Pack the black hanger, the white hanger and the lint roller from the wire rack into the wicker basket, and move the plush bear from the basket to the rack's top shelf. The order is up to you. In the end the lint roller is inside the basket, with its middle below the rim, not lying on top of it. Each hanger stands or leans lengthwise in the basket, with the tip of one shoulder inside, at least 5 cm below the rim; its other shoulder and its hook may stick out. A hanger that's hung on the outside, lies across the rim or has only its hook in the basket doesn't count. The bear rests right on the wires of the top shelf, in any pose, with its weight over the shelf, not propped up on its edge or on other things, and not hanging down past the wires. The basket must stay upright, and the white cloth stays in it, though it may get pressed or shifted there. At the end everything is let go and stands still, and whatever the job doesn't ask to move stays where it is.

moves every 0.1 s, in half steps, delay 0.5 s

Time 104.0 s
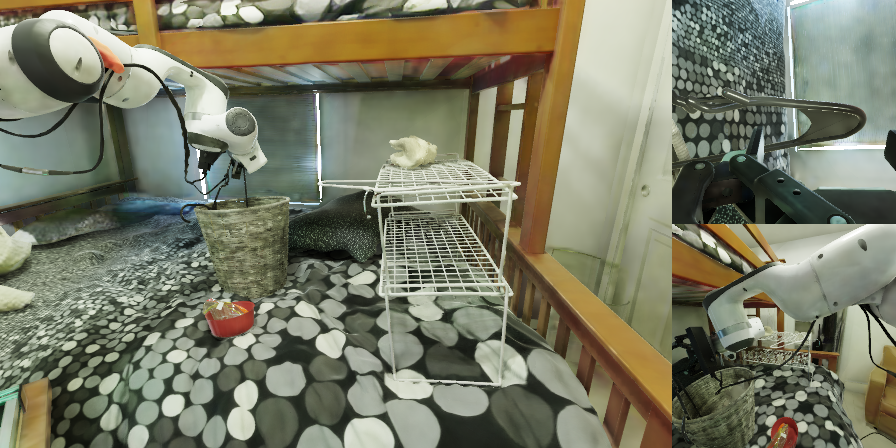C517 R418532542471536589514410541088e390481383

hold
hold
hold
R509490475
R518478450
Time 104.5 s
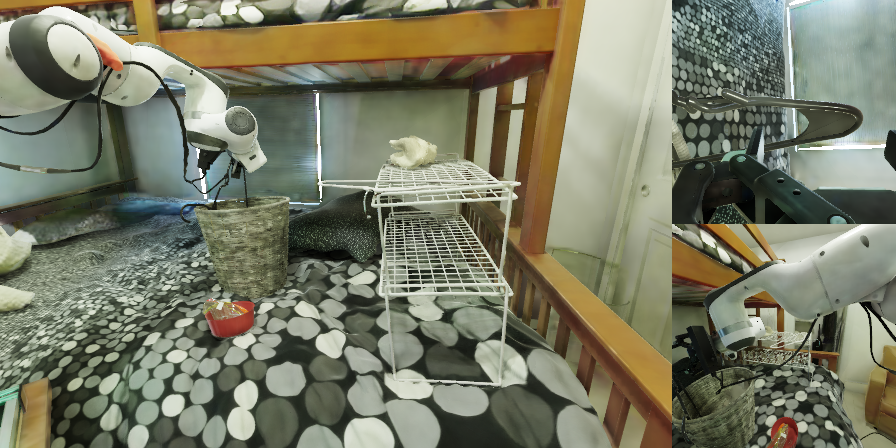C517 R418532542471536589515410541088e390480382

R524470430
R530468413499490492500
R531470401498480482500
R521482418498480484500
R523494420495474475500
R522504426493468469500
R524510426492464463500
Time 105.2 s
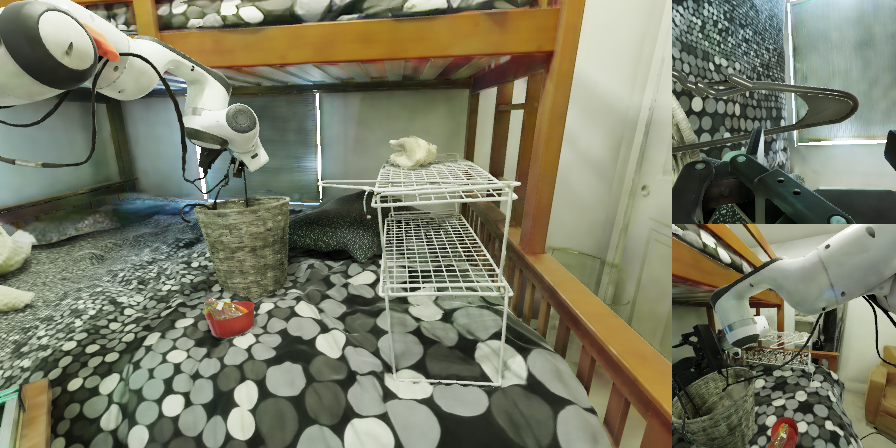C517 R422529536473536589513410541088e391475379

R533510425492462461500
R535508425493462459500
R536508426493460457500
R536506426493460457500
R536506426493460457500
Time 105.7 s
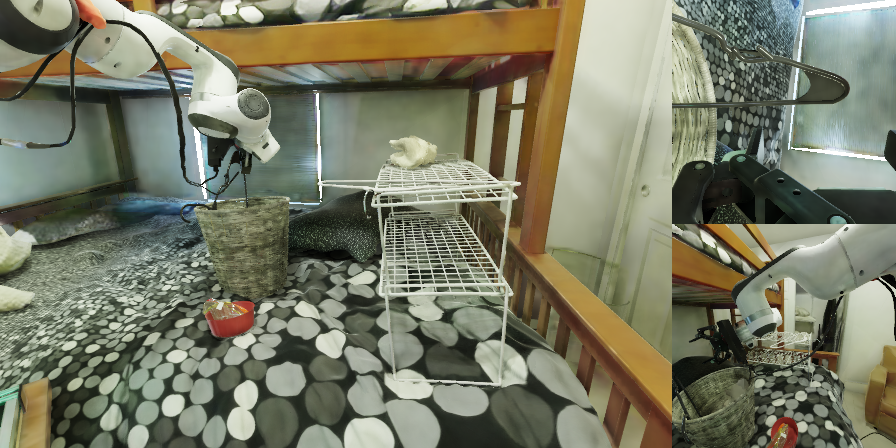C517 R427526523466542584491409541088e393467371

R538508426493462457500
R538508426493462457500
R538508426493462457500
R538508426493462457500
R540506426493462457500
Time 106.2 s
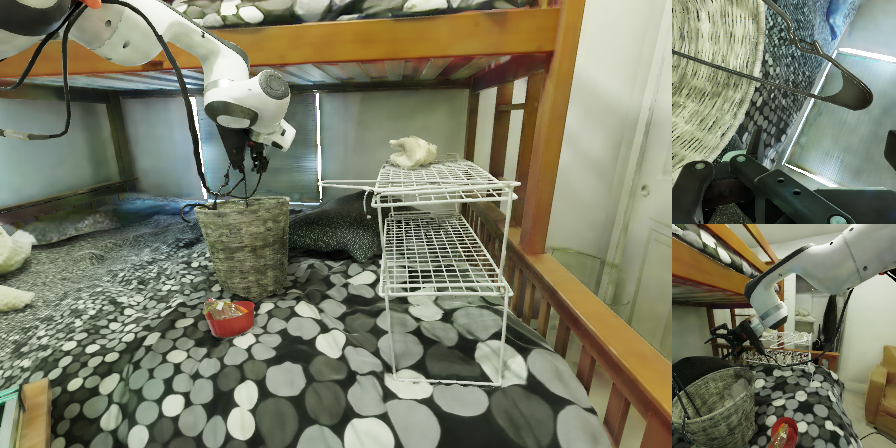C517 R434527513461553575461416538088e395464368

R542506426493462457500
R542506426491462459500
R544506428491460459500
R546504431489460458500
R550504433489460458500e512492483
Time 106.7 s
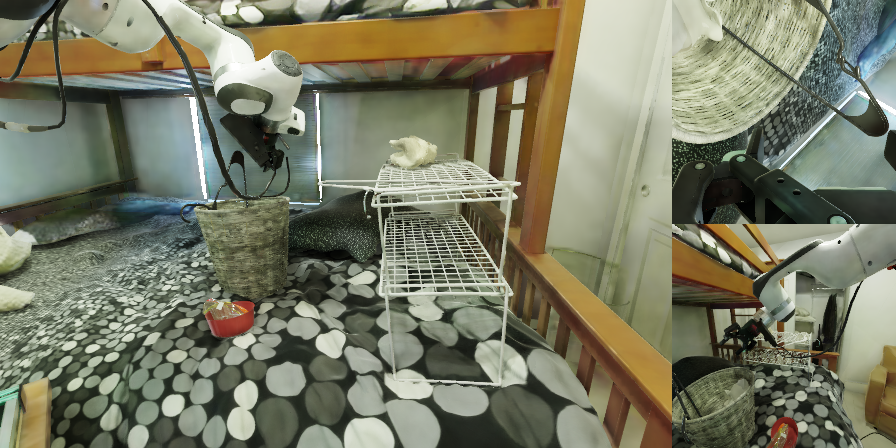C517 R442528500462566564429434526088e397461364

R553502438488460460460e513496489
R555498444486460460460
R556494450486458462460
R559492456484458462462
R563492463482458464472
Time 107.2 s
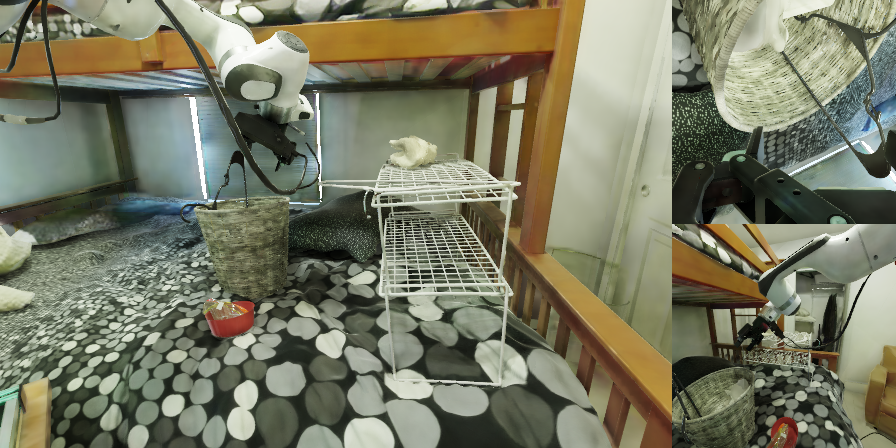C517 R449529489466577554412454510088e398459361

R568492467480458464481
R573494474478458463491
R579498479476458463500
R582502485474458463500
R586502487474458463500
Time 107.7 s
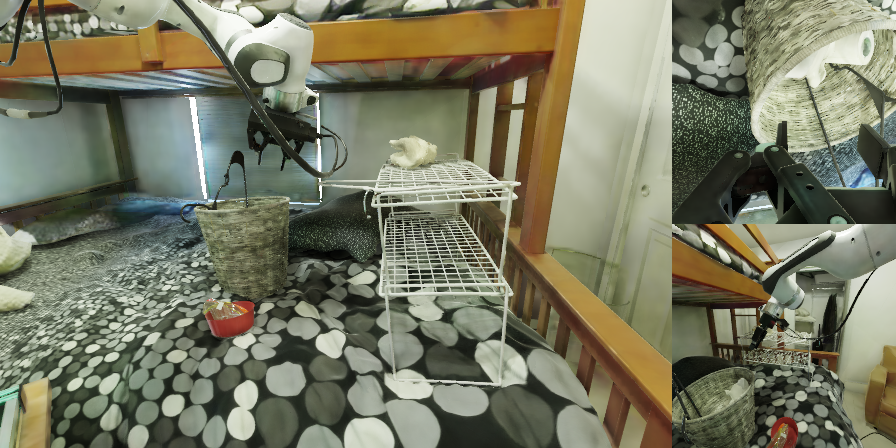C517 R457529478473588540404478484046e400458359

R588502490472458461500
R588500490472458461500
R586498489472460461500
R586496489472460461500
R586494489472460461500
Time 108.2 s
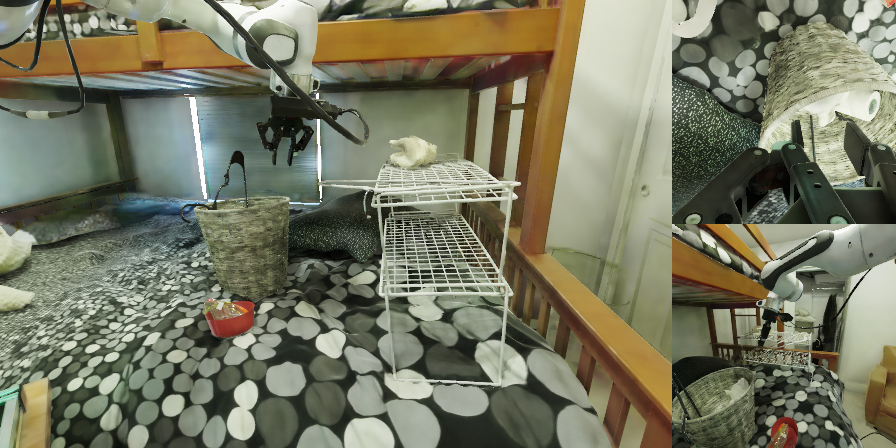C517 R466526472482595525409493459037e402461362

R584492487472460461500
R580492489474462463500
R572492490476466467500
R563492491479472471500
R549492495482482478500
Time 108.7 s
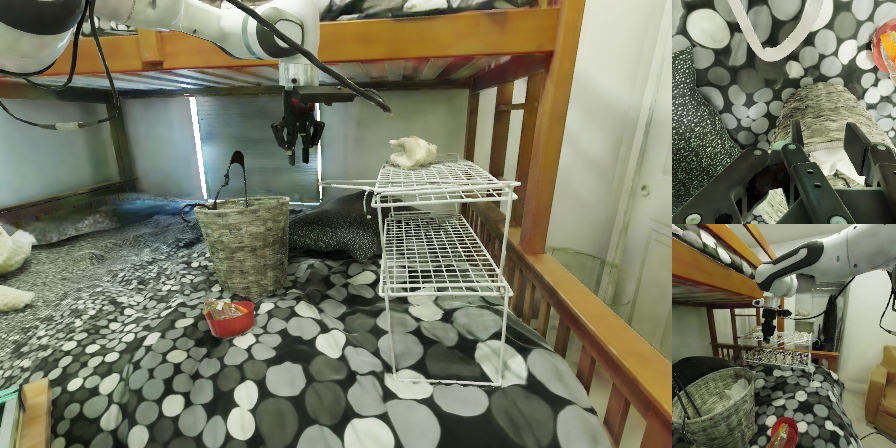C517 R477526469496599511421503438037e405467367

R543492495486486478500
R539492496486488480500e508522515
R539490496486488480500
R538490500488488481500
R538492502490488481500
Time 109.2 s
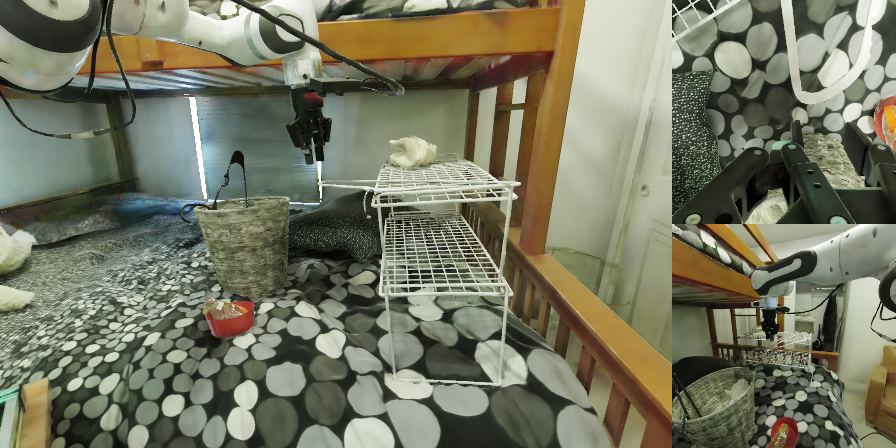C517 R487525466510599501439508421037e407471371

R538494502492490481500
R534494506494494483500
R525496509495496487500
R521498508497498490500
R519498510497500490500
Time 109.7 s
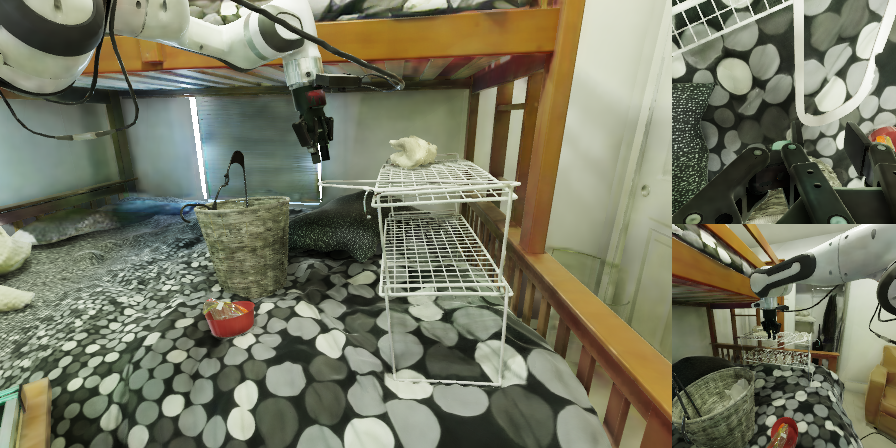C517 R491524464517598497448506415037e407472371

R519498510497502490500
R519498510497502490500
R517498510499502490500
R513498510499502492500
R509498505500504496500
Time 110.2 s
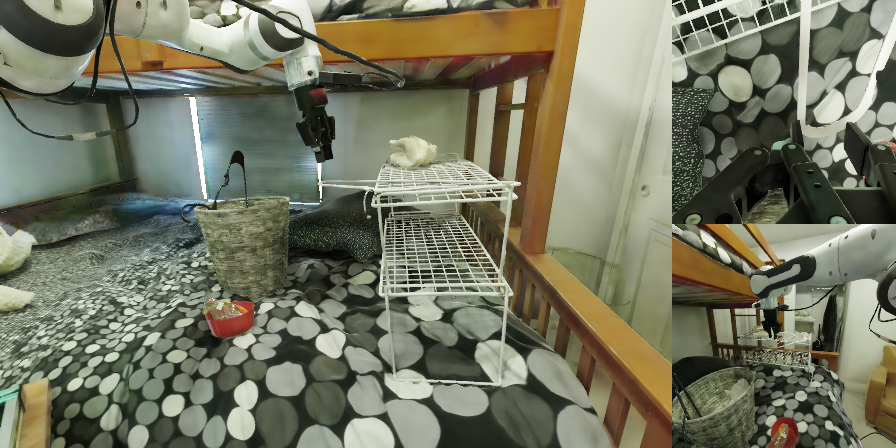C517 R493524464521598495452506413037e407472371

R504496502
R502496500
hold
R498500496
R496502496
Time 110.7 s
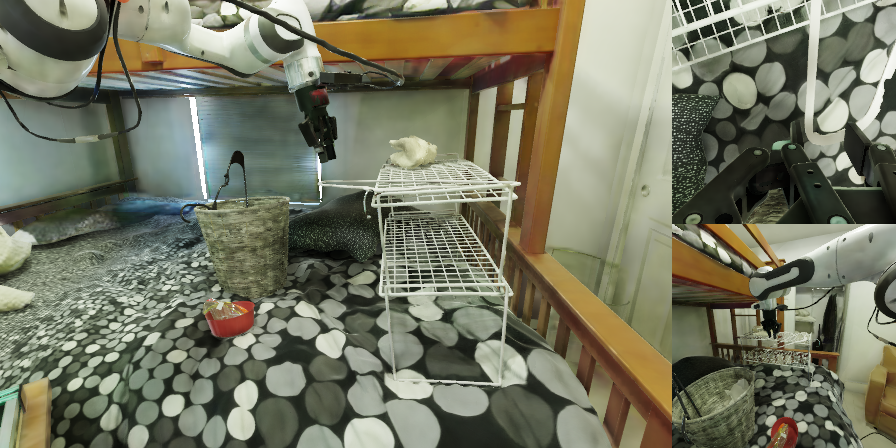C517 R495524465524597495453507412037e407473372

R494502495
R494502497
R494502497
R494502497
R496500500
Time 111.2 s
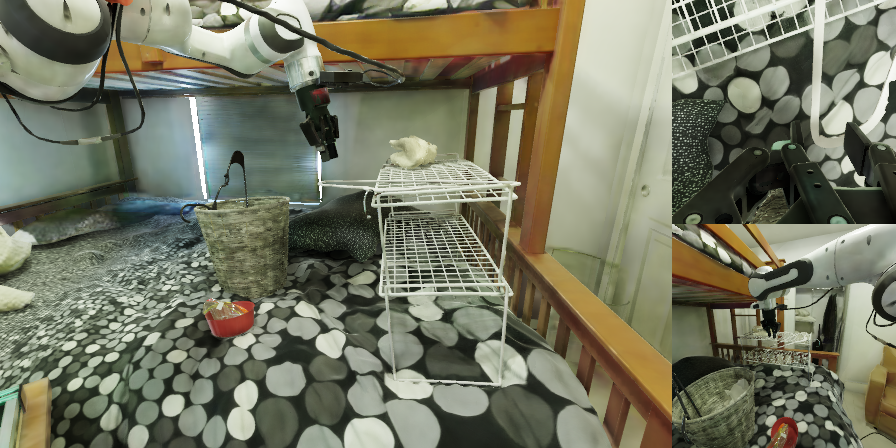C517 R496523465526596495452508413037e408474373

R496500500
hold
hold
R506528499
R513550495
R519566494500498498500
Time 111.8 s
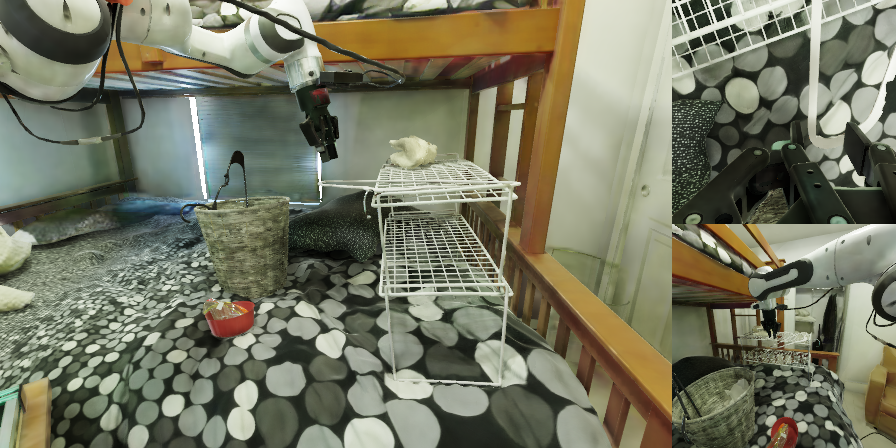C517 R495524465525597494451507413037e408474373

R521560496
R519554496
R514544498
R512538499
R510530499
R508526501
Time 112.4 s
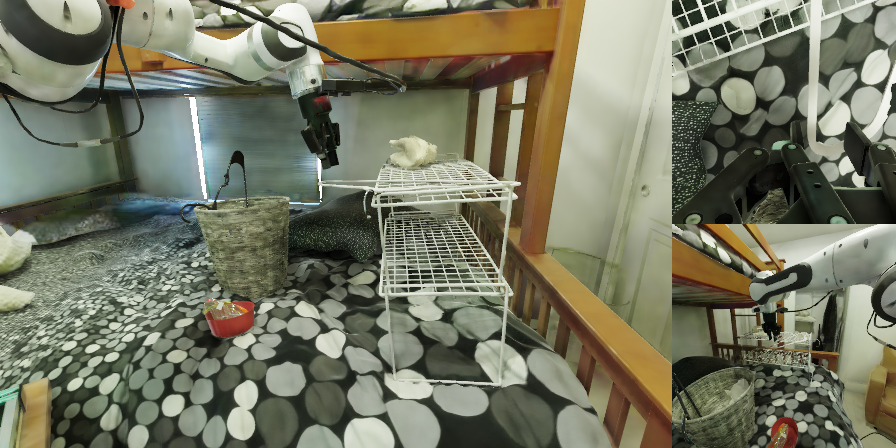C517 R496529464524597493451506413037e408475373

R508524501
R508524503
R508526503
R508526503
R506524503
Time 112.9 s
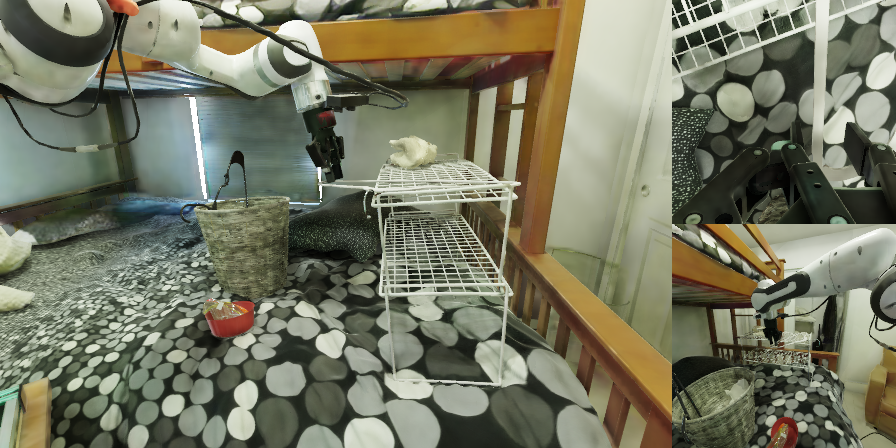C517 R499536463525597493450506413037e408475373

R506518503
R504512502
R504508504
R502506504
R502506504
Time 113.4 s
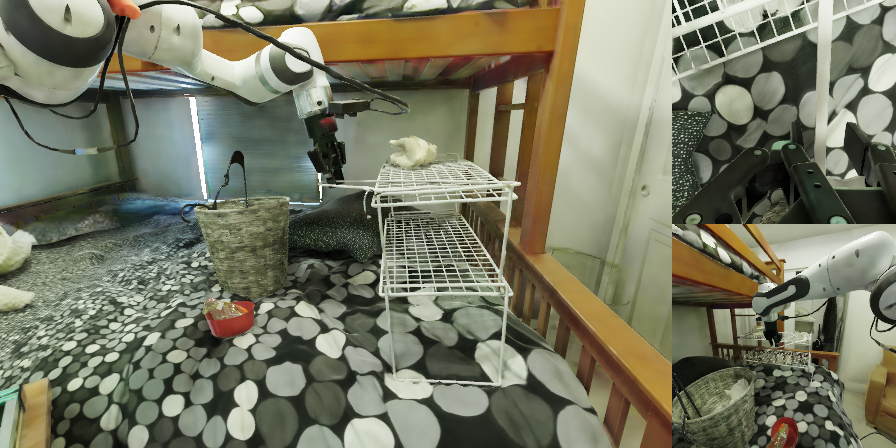C517 R499539463525597493450506413037e408475374

R500506502
R498504500500496500463
R496500498500496502463
R498496496500498502466
R498494496500498500476
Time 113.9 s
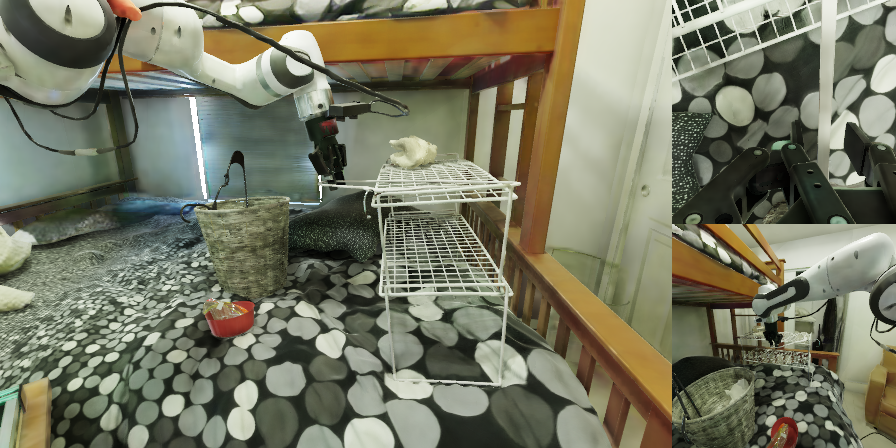C517 R500541463525597493450507413037e408476374

R498494498500500500486
R498496498500500500491
R498496498500500500491
R498498498500500500491
hold
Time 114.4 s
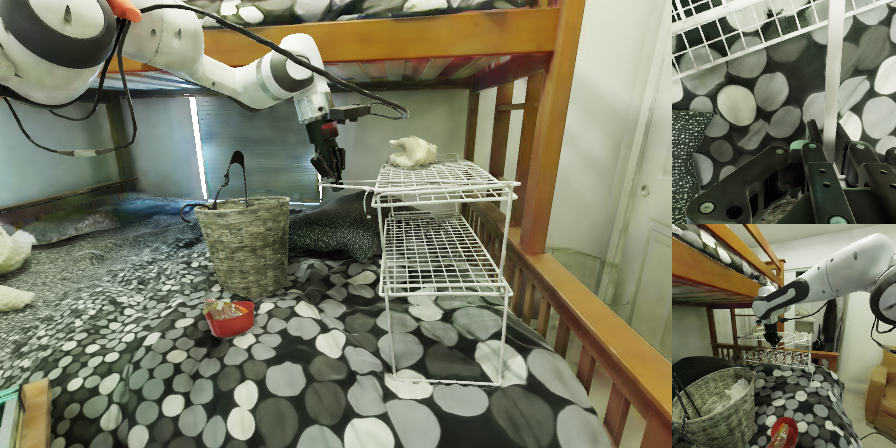C517 R500542464526596494452508413012e408475374

hold
hold
hold
hold
hold
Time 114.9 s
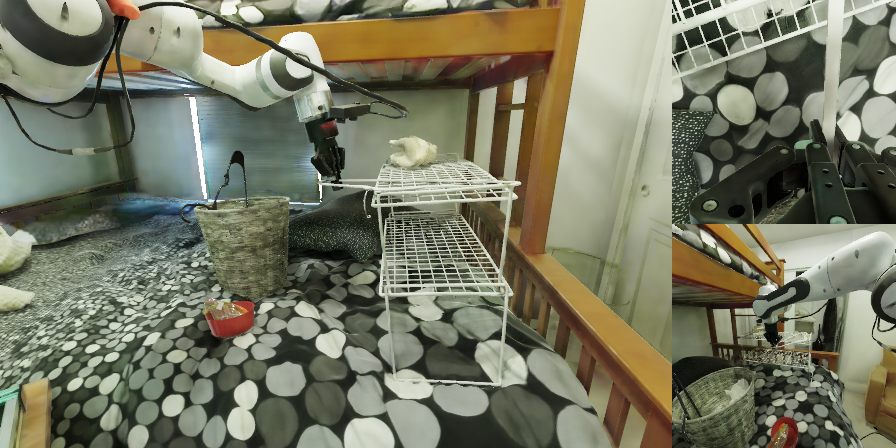C517 R500541463525597494452508413009e407475373

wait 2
R502474500
R504446498
R494414497
R480390496
R460376494
R447370492
R458406493
R477446493494502499491
R495482493494504499491
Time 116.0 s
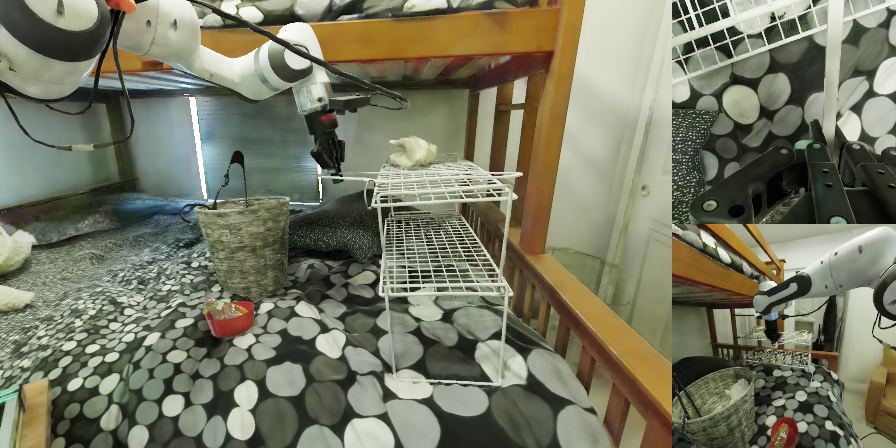C517 R500533463526596496452509413009e407473372

R507502493492504497491
R509506493492504497491
R509504495492504497491
R508502499494504497491
R508500503
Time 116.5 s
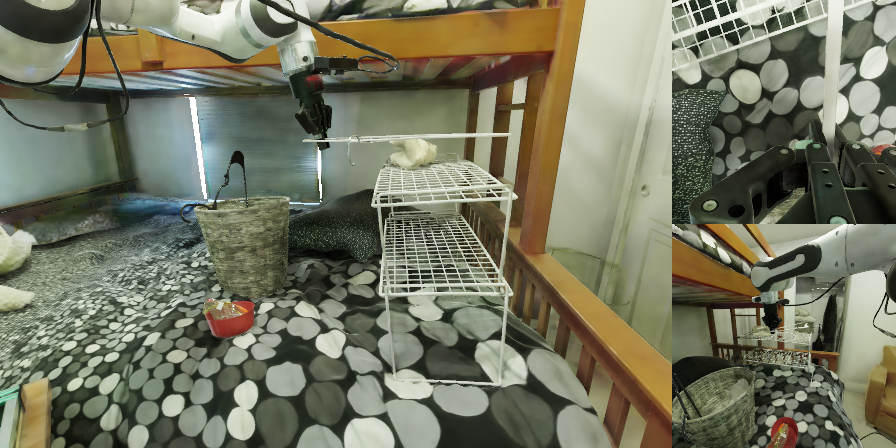C517 R492516463525597498453510412009e405469369

R508496505
R506496505
R502496502
hold
hold
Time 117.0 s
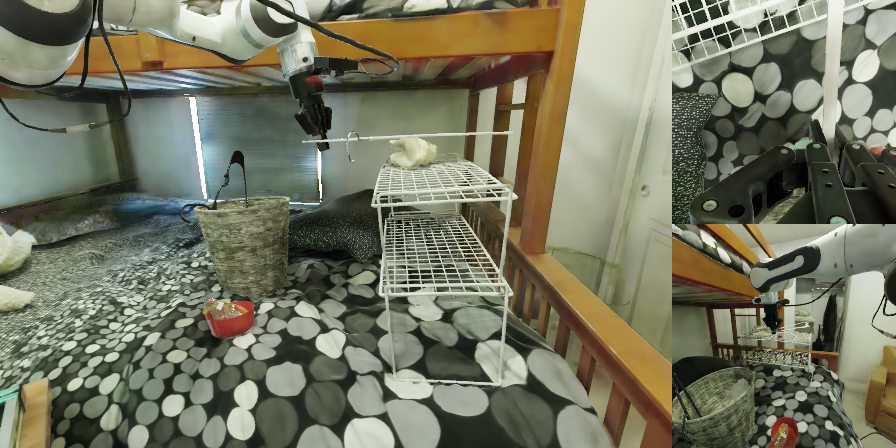C517 R492517462525597494453507412009e405470370

hold
hold
hold
R469462505513496511491
R440422511526494521491
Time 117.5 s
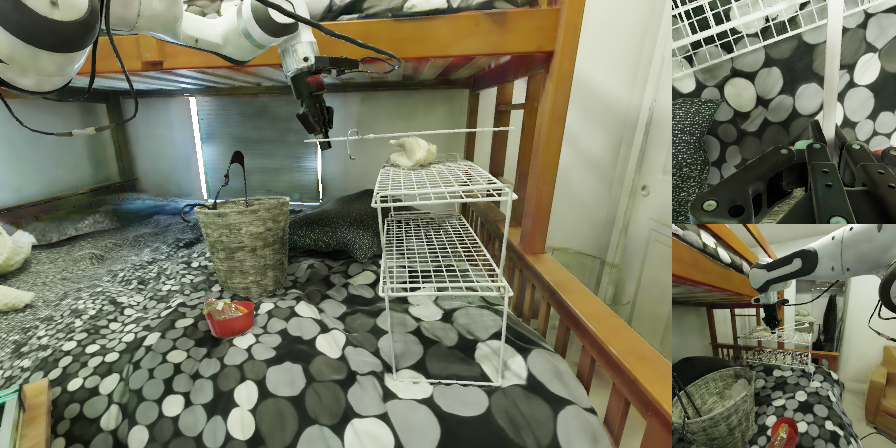C517 R493516463526596494452507413009e406471371

R411384518539490531491
R393358518546486537491
R384350515548484542491
R384356513546482541491
R386366513546480541491
R387372518546480539491
R391378520546480539491
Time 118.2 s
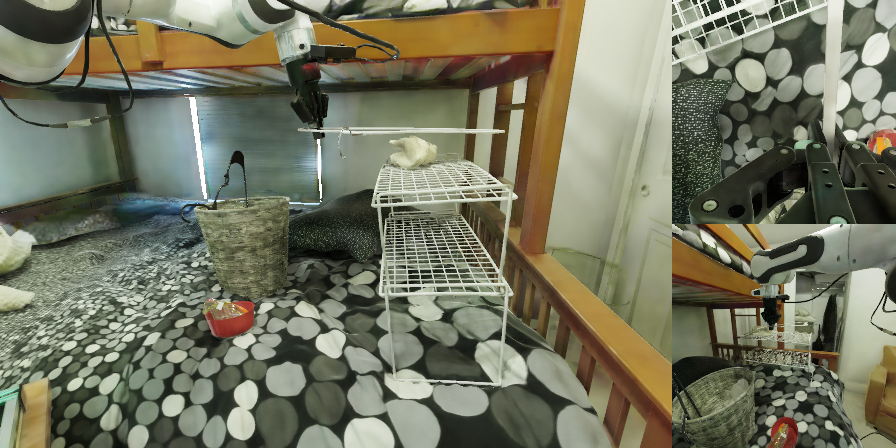C517 R486504466518598507452515414009e405467367

R393380518546480539491
R399390517543482543491
R405400518541484545491
R418416517539486547491
R425428520537488548491
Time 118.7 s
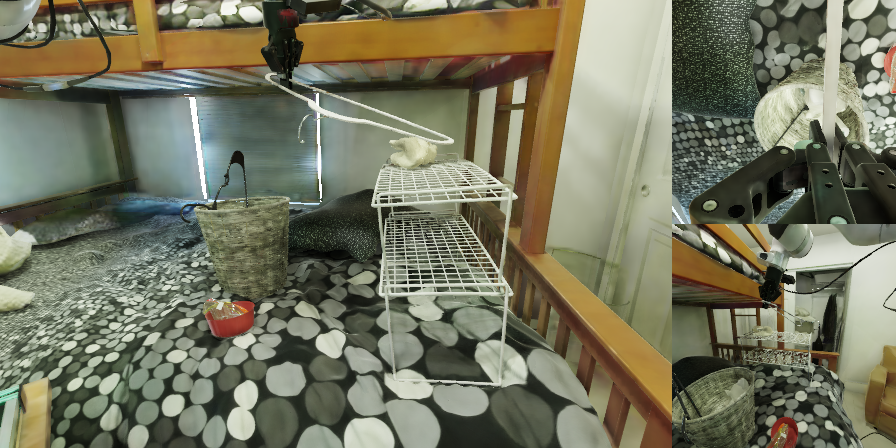C517 R467477470494593535453529417009e404458357

R435444521535490550491
R443456520532490554491
R450466519530492556491
R456472517528494555491
R458476517528494555491
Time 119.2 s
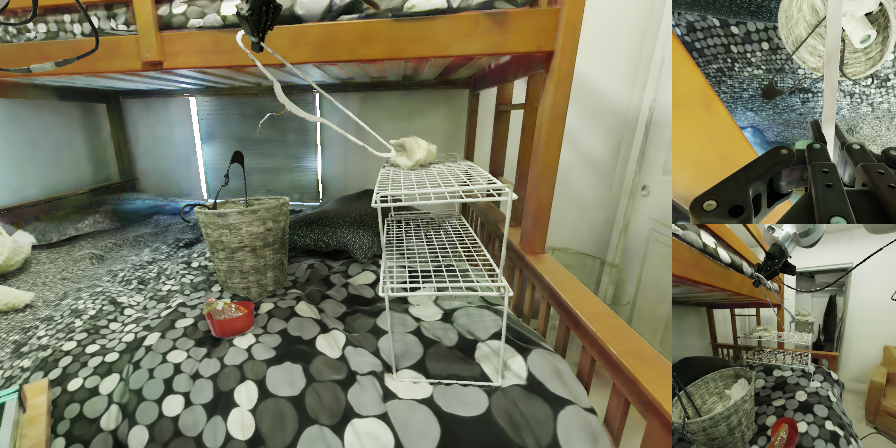C517 R452458474469577556450536422009e405455352

R458474519528494555491
R460474520528496555491
R462474520528496555491
R466474520528496555491
R468476519528498555491
